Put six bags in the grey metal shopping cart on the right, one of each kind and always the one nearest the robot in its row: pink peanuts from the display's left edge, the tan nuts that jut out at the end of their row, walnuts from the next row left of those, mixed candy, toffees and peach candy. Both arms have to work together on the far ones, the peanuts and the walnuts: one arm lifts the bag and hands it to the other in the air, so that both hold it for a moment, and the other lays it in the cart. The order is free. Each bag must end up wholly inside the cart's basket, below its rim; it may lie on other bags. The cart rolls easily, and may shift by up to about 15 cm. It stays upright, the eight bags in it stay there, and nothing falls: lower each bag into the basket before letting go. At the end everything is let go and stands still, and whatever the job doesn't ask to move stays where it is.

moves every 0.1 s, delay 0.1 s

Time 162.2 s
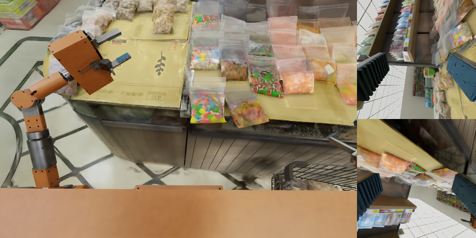C558 R627617314467547582419531450088e666508271 L459578364579490561508599506073e404645269 E500558

R471486554516485482500e475499537
R461486556517484482500e471500539
R452486557518484482500e467502541
R442486554518484483500e464504541
R433486550518485485500e461507540
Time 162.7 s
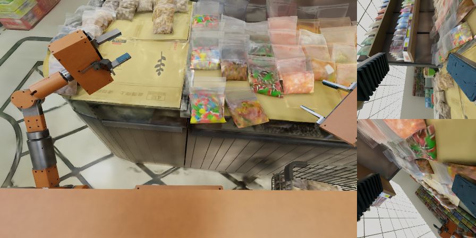C558 R608609344458533584453571448088e651508291 L459578364579490561508599506073e404645269 E500558

R424486546519486486500e459510539
R418487539518486488500e457513537
R411487531517487490500e454515535
R410489522517490491500e454518532
R408490514516491493500e453520529
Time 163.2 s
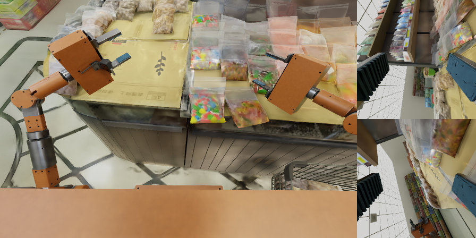C558 R566601367444517581484594470088e629513311 L459578364579490561508599506073e404645269 E500558

R409490507513491494500e454520525
R413490500512493495500e455519520
R418489494511494497500e456521517
R426492490508495498500e460520513
R433492487506496499500e463518510
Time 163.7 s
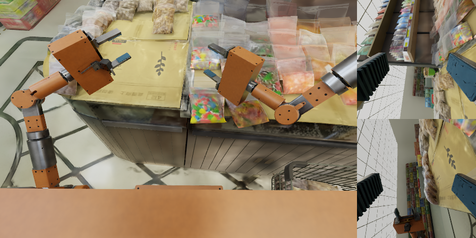C558 R521595369435504576497600492088e606523323 L459578364579490561508599506073e404645269 E500558

R442492485505497499500e467516507
R452494486504498499500e472514505
R462495488503499499500e478512503
R474496491e485508502
R485498494501499500500e492504501
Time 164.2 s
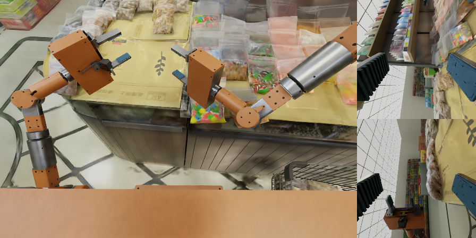C558 R493592363433500574500600500088e591531327 L459578364579490561508599506073e404645269 E500558

R494500498e497502500
R500501500
hold
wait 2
L500505502501501505500e494499504
L497519510504503517500e476492517
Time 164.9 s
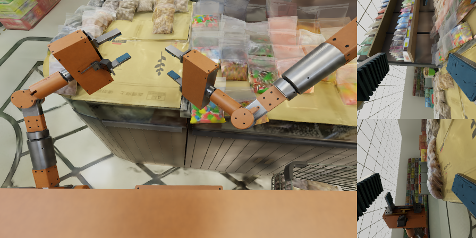C558 R492591362432499574500600501088e589532327 L460579364579492560506600506073e399642272 E500558

L486533520507505532500e454480532
L466543528509506543500e437466543
L438542533509507549500e425453544
L411533533506506550500e422440541
L393518527503504547500e427434531
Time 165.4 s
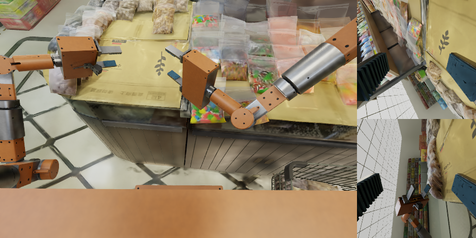C558 R492591362432499574500600501088e589532327 L441599377575540553442578522073e376628287 E500558

L391501516500502540500e437436520
L407490507499501529500e452447510
L442490501499500516500e472468502
L478494501500499506500e490488500
L496499501
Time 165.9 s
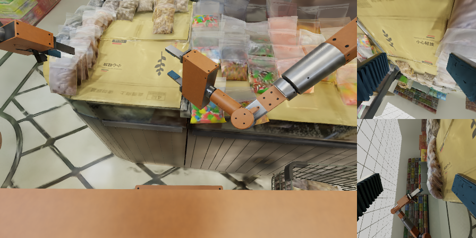C558 R492591362432499574500600501088e589532327 L397599383544574551410536525073e350602296 E500558

hold
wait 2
L472518504497498507500e491494496
L408553507489494524500e472479486
L356572495481492535500e460467479
L377552483482493527500e469472483
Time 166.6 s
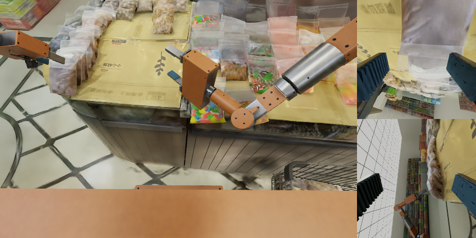C558 R492591362432499574500600501088e589532327 L372615385522587543403516518073e344598293 E500558

L448518489492497511500e487487492
L491502498
hold
hold
hold
L503506499500500500460
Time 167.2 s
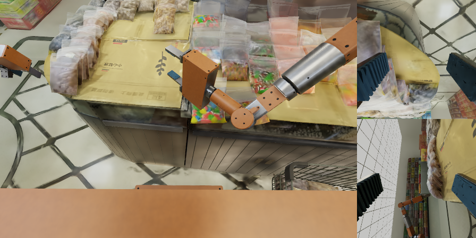C558 R492591362432499574500600501088e589532327 L348623381504594534401500513073e337591289 E500558

L505511499500500500460
L506513499500500500460
L506514499500500500460
L506514498500500500463
L506513498500500500475
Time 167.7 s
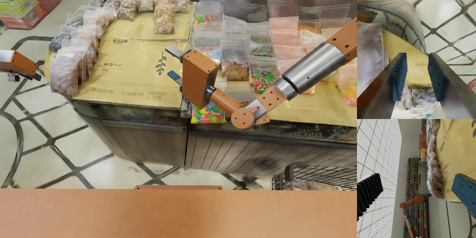C558 R492591362432499574500600501088e589532327 L351629381504594534401500513019e337595288 E500558

L506513498500500500487
L506513499
L506513499
L506514498
L506513498
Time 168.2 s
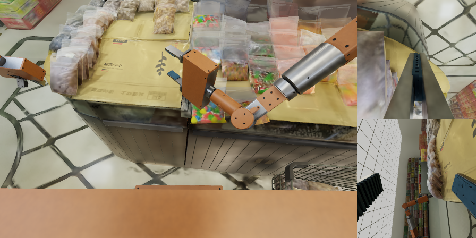C558 R492591362432499574500600501088e589532327 L354636380504594534401500513000e339599286 E500558

L506513499
L509508499
L513502498
L514500498
L514501498
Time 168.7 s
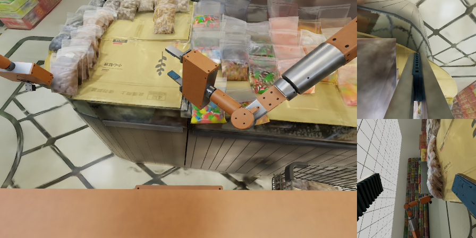C558 R492591362432499574500600501088e589532327 L360639379504594534401500513000e341602286 E500558

L514501498
L514500499
L510500499
L510501499
L513501499
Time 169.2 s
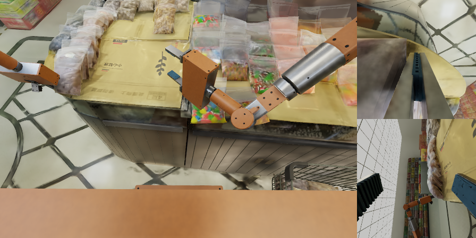C558 R492591362432499574500600501088e589532327 L365639379504594534401500512000e342604287 E500558

L514500498
L514500498
L515501499
L514500499
L511500499
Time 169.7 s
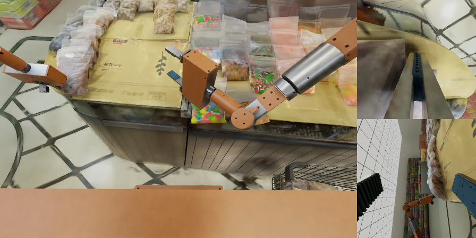C558 R492591362432499574500600501088e589532327 L373639378504594534401500512000e345605288 E500558

L511501499
L513501498
L514500498
L514500499
L514500499
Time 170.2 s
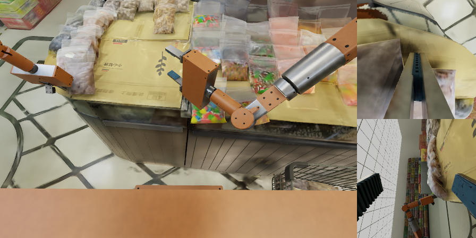C558 R492591362432499574500600501088e589532327 L379639377504594534401500512000e347607290 E500558

L514500499
L511500499
L511501499
L513501498
L514500498
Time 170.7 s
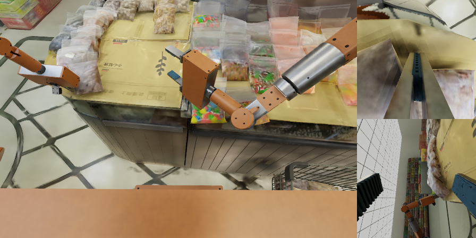C558 R492591362432499574500600501088e589532327 L386639376504594534401500512000e351608292 E500558

L514500499
L514500499
L515500498
L512500499
L511500499
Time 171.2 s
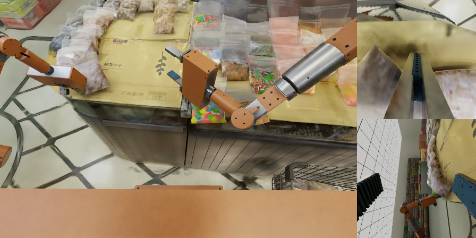C558 R492591362432499574500600501088e589532327 L393639375504594534401500513000e354610294 E500558

L513500499
L514501499
L514500498
L514500498
L514500499
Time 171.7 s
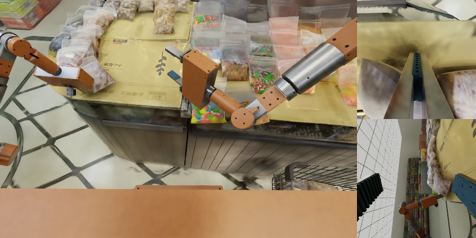C558 R492591362432499574500600501088e589532327 L400639374504594534401500513000e358610296 E500558

L510500499e500498503
L502479500500501499540e495486509
L497458501500501500540
L495450503501500500532
L496450503501500500520
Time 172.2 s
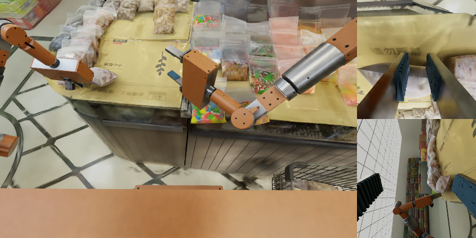C558 R492591362432499574500600501088e589532327 L403628373505594533401500514027e358605301 E500558

L497471502501499500507
L499492502
hold
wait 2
L516494516502505502500e511493513
L549478549506516507500e536472539
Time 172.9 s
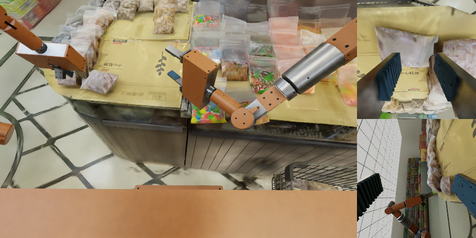C558 R492591362432499574500600501088e589532327 L403618375505594535401500514040e360597308 E500558

L572462569510523513500e555452553
L561462555509518513500e548454542
L529479522504508506500e523477518
L506495503
hold
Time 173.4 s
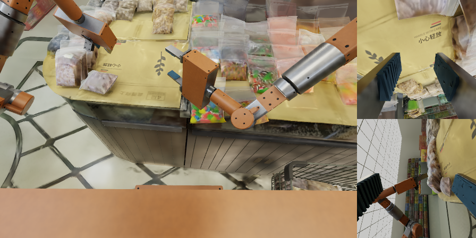C558 R492591362432499574500600501088e589532327 L428604397501589545409482538040e378582324 E500558

hold
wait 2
L499502503500499500500e502500501
L497506510498496499500e506498503
L495512518495492498500e512496506
L492519523493490498500e517494507
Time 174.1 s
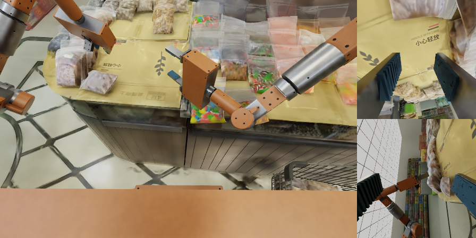C558 R492591362432499574500600501088e589532327 L425607400499591542408484534040e379582324 E500558

L491524523492489499500e519493508
L491526519491489499500e520491508
L491528514491489499500e520492507
L492527509492490500500e518493506
L496521505494493500500e514494505
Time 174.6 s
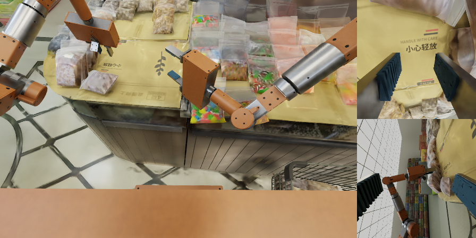C558 R492591362432499574500600501088e589532327 L420621410494596527402489517040e388578328 E500558

L498513502496496500500e509496503
L499505500e504498501
hold
hold
hold
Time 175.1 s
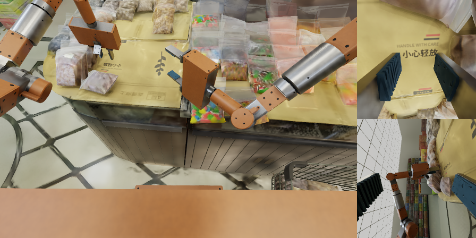C558 R492591362432499574500600501088e589532327 L420625411492597522401490512040e392576329 E500558

hold
L500506499500500500522
L500512499500500500522
L500514498500500500513
L500515497e491500498
L500515498e490499499
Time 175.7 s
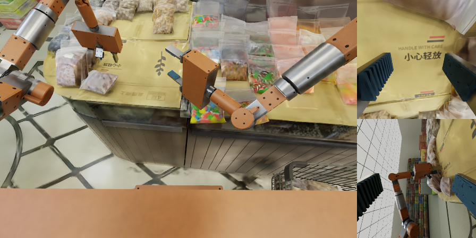C558 R492591362432499574500600501088e589532327 L421629411493597522401490513062e392579328 E500558

L496514498
L499514498
L500515498
L500514498
L500514497e495502499
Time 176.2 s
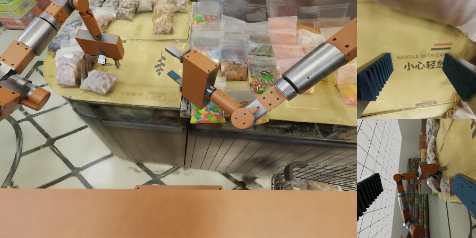C558 R492591362432499574500600501088e589532327 L421637410493597522401490512062e389581327 E500558

L500515497e495501499
L498514498
L498507493
L498502487
L498501486
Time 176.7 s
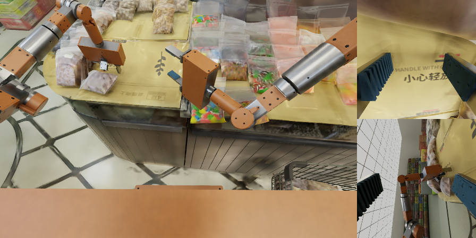C558 R492591362432499574500600501088e589532327 L420642407493597523401490512062e386584326 E500558

L498500487
L498501487
L499501488
L498500488
L498500487
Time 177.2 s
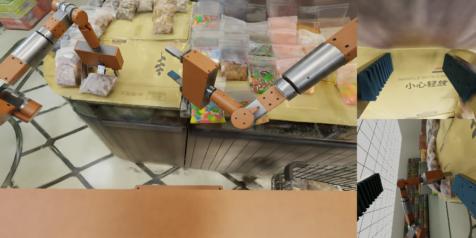C558 R492591362432499574500600501088e589532327 L419641400493597523401490513062e380588322 E500558

L499500487
L498501486
L498501486
L498501488
L498501487
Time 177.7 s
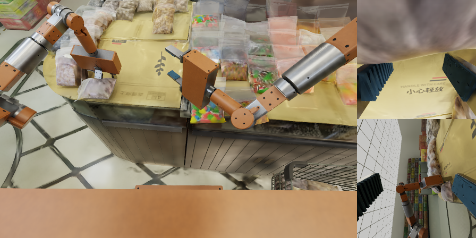C558 R492591362432499574500600501088e589532327 L418641393493597523401490512062e375591320 E500558

L498501486
L498500487
L498500486
L498501485
L499501488
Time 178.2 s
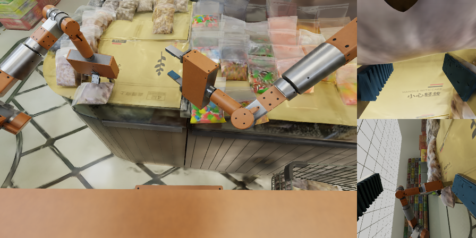C558 R492591362432499574500600501088e589532327 L417641386493597523401490512062e372593317 E500558

L500498500
L501496509e503491506
L502496509
L500477506500501500518
L500458504500501500518
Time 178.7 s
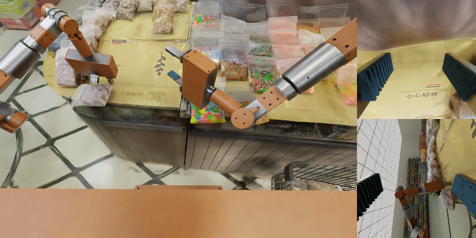C558 R492591362432499574500600501088e589532327 L416639387492597522401490512067e371590318 E500558

L500451506500500500509
L501451506
L501472503
L501492502e505501502
Le504506500
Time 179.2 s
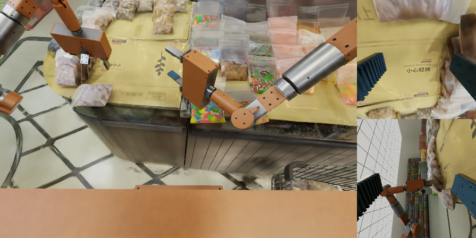C558 R492591362432499574500600501088e589532327 L416619389492597522401490512080e373579323 E500558

hold
hold
hold
L501500499501499497500e497505497
L505501496503498490500e488515490
L507499491506496482500e479527480
